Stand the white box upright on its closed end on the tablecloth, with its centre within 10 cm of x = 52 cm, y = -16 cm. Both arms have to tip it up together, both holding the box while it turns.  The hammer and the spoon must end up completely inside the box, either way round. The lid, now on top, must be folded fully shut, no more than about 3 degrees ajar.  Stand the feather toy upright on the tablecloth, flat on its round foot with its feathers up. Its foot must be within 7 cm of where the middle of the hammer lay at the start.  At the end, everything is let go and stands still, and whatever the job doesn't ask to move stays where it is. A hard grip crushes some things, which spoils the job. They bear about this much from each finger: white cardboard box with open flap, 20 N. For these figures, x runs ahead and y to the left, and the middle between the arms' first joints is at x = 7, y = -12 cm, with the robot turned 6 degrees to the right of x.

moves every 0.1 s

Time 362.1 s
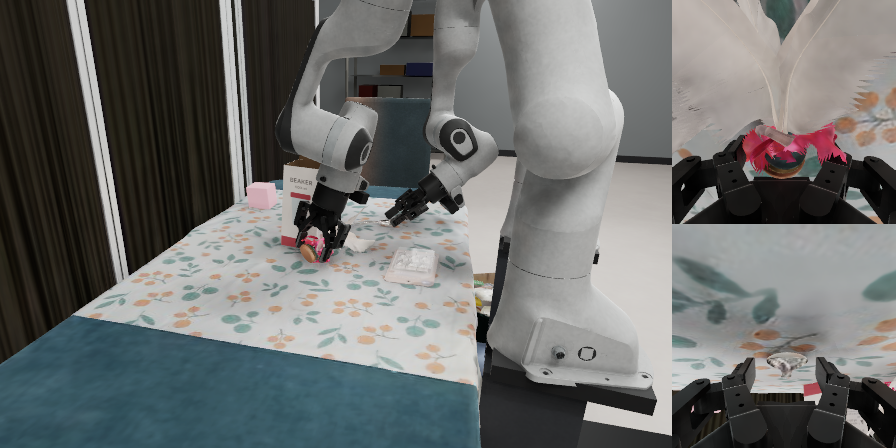C520 R538608553420560491511500401056e589454547 L486606493467594496573523435065e538458435

hold
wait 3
R500500500500500500460 L500499500500501500460
R500500500500500500460 L500499500500501500460
R500500500500500500460 L500500500500501500460
R500500500500500500460 L500500500500501500460
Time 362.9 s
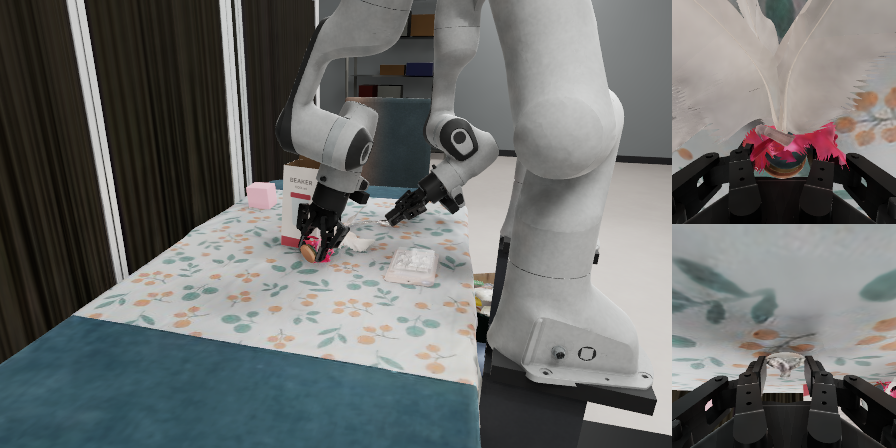C520 R538608553420560491511500401035e589454547 L486606492467594496573523435042e538458435

R500500500500500500465 L500500500500501500460
R500500500500500500465 L500501500500500500460
R500500500500500500465 L500501501500500500460
L500501501500500500460
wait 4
R500491502 L504493499501500499490
R500482503 L508486498502500498490
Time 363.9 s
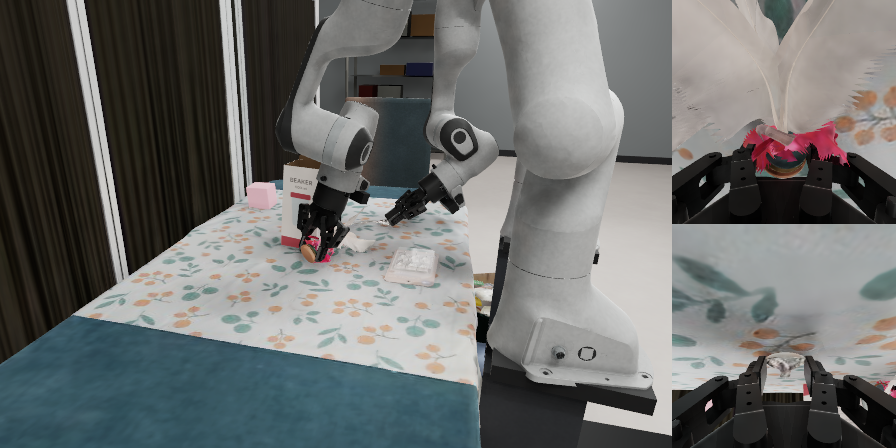C520 R538607553420560491511501401035e591453546 L486606492467594496572523435041e539458434

R497471511 L516480498505499496490
R495461518500500499490 L524477498508499494490
R494455523 L529475498510499492490
R493452526500498499490 L531478498511499491490
R494452529501498499490 L530480499512499490490
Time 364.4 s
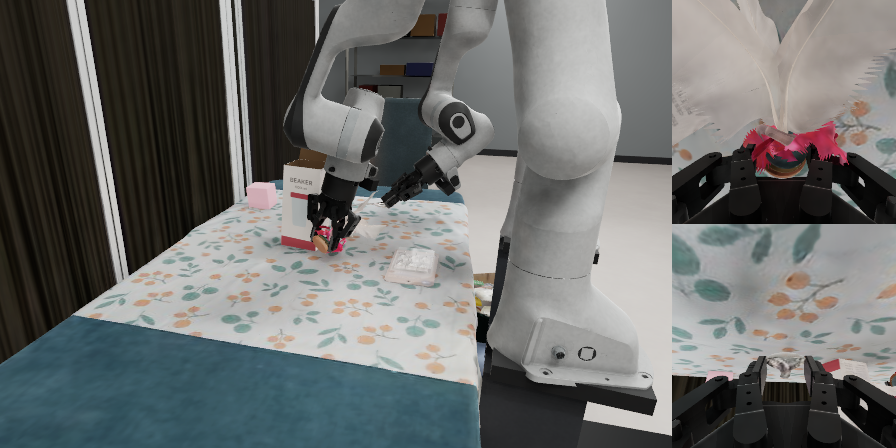C520 R535595560421560491512501401035e602447537 L494600493474596503575523438041e543453429

R495454531 L530482500512498490490
R496466525501499498490 L522486499510499492490
R496467525 L520489503510499492490
R495467525501498497490 L520491508512499492490
R493463529501498496490 L522492512513498491490
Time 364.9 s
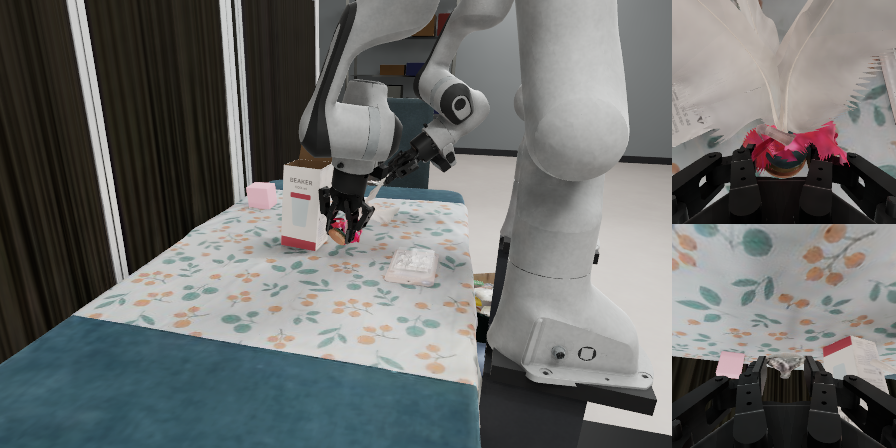C520 R533582568421561491514503401035e614443528 L503596495485598515580521443041e547450424

R494470525501499497490 L517494509511499493490
R493466518504497494490 L515495512511499492490
R494463511506494491490 L515497517513498491490
R493460507507493489490 L515498521515498490490
R492455498511491487490e540503466 L519502528518497487490
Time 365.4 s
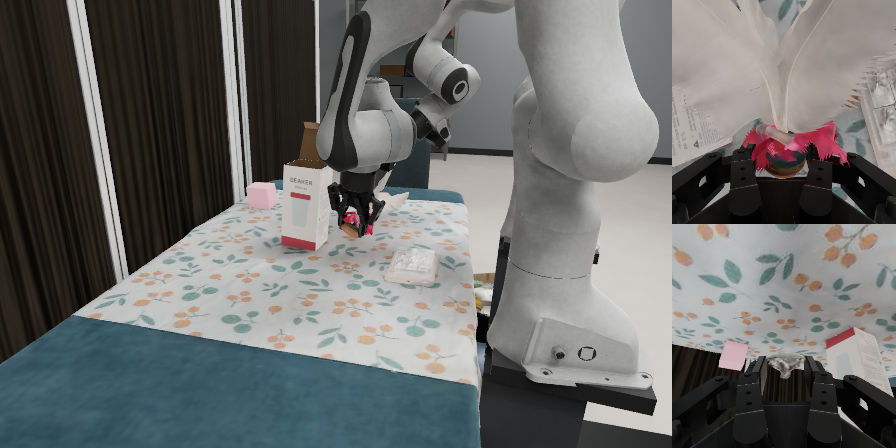C520 R531569573428568489521507402035e624442519 L510594499494596526583519447041e544451420

R493455489513489485490e544506462 L522504534521497485490
R495467487510492489490 L517504529517497487490
R497470479511492488490 L519504532519497485490
R502475474513490486490 L520503536520496484490
R503474470515488482490 L523501542523495482490
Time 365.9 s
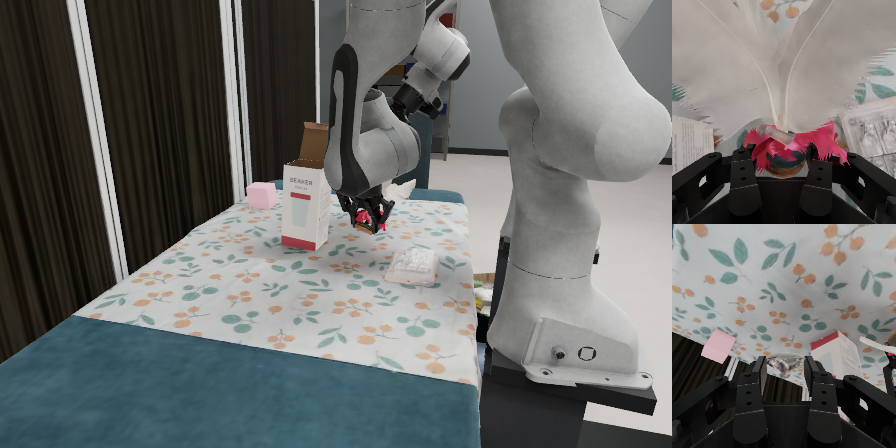C520 R527556565441580490537516408035e635445507 L519596508507590543587515453041e529458414

R503471469516488482490 L524501546525495481490
R504469469516488481490 L524501548526495480490
R506469470516488481490 L524501549527495479490
R505468471516488481490 L523504548526495480490
R502466472516488480490 L522507547527495480490
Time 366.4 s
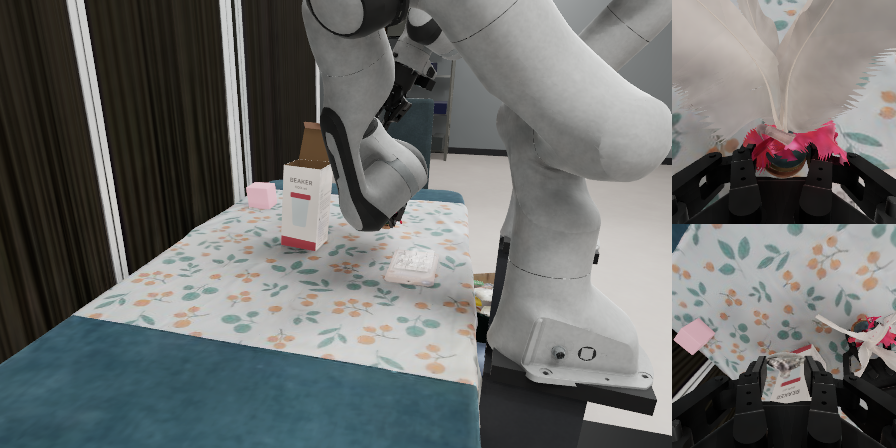C520 R526545551461592498557523422035e644451490 L530597521523574563591506460041e510477409

R501466473517488480490 L516516539523495484490
R500465474517488480490 L510525531519495487490
R499465475517489480490 L503527522514495491490
R498465475517489479490 L499526517510496494490
R496465475517489479490 L496520514508496497490
